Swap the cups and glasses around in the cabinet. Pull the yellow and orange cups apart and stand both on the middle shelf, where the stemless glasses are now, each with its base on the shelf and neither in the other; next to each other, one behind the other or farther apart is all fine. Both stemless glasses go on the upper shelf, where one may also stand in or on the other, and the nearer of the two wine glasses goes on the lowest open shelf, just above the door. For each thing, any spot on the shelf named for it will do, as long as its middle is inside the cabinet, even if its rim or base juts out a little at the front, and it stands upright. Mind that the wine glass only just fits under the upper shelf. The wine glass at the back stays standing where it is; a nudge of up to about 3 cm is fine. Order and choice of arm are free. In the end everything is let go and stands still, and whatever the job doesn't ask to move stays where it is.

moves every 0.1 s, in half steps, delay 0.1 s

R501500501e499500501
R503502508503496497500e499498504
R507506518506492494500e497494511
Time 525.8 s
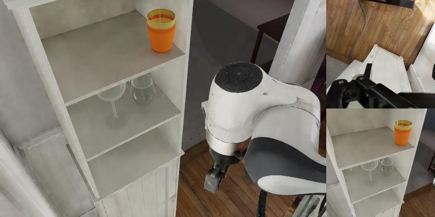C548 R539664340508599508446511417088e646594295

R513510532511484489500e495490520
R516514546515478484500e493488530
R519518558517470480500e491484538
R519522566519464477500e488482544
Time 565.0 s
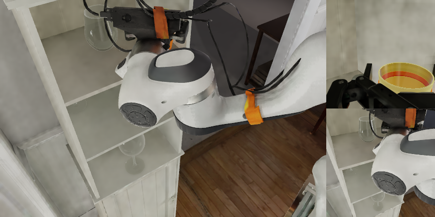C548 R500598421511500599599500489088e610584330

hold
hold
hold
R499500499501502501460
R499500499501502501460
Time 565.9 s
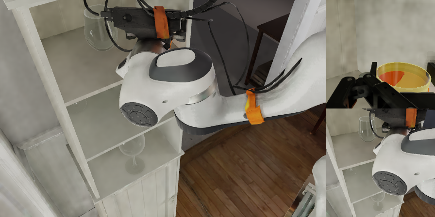C548 R500598421510500599599499490075e610584330

hold
hold
hold
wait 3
R494494494499496501490
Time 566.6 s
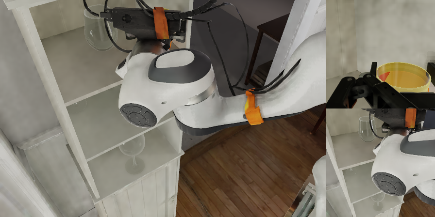C548 R500598421511500599599499489075e610584330

R490490487499492501490
R488490486499484501490
R490490487499478501490
R493492490497474500490
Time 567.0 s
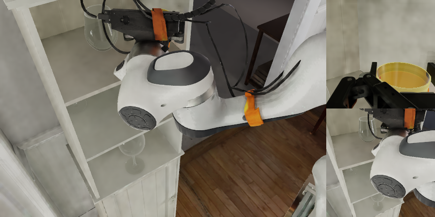C548 R499597419509499600600500491075e610584330

R500496492497470500490
R504500490497468500490
R507502490496468499490
R508504491496468499490
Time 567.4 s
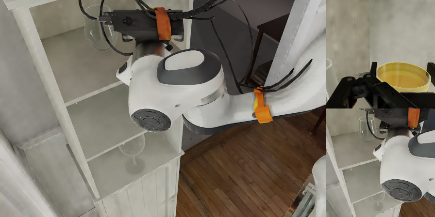C548 R496596418499498600600500501075e614584330

R507504493496470499490
R508504494496470499490
R507504493496470499490
R508490494497474497490
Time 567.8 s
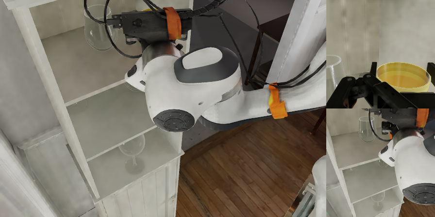C548 R495596416485499599599500515075e623584332

R511478497497478497490
R513458498497484497490
R513446501499490496490
R511434503499492496490
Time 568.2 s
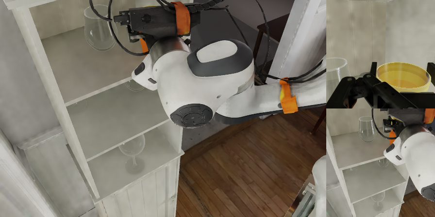C548 R495592415478499597597502522075e628585334

R506426503500494494490
R503424497497494494490
R501426493497492494490
R508440469496486493490
